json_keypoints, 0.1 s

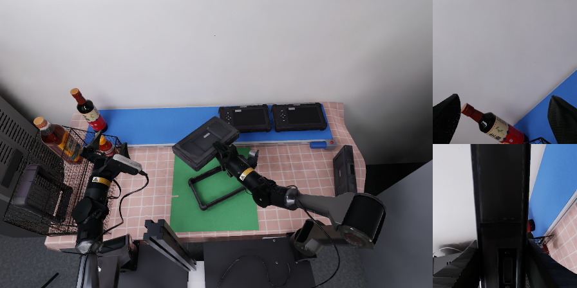R 279 -30 233, 78 61 -15, -19 0 -98, 35. L 278 289 317, 100 -3 -7, -8 -64 -76, 75. Camera -140 -20 965, 51 -1 -86, -5 -100 -2
{"right": {"points": [185.9, -103.7, 251.3, 284.1, -29.9, 260.5, 273.9, -30.2, 206.5]}, "left": {"points": [158.5, 293.5, 325.5, 274.6, 259.2, 281.0, 281.7, 319.7, 353.4]}}

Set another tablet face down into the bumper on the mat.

{"right": {"points": [188.3, -94.4, 257.9, 284.4, -22.5, 267.7, 282.6, -20.3, 247.9]}, "left": {"points": [148.5, 271.5, 316.5, 259.0, 222.2, 271.6, 272.5, 271.0, 352.3]}}
